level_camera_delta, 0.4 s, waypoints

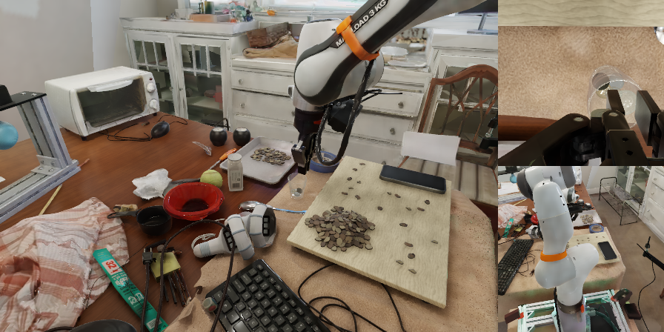R 142 393 655, -1 100 2, -54 2 -84, 17. Camera 501, 0 51 86, 100 0 0

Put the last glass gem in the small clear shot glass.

R488502510497499499483
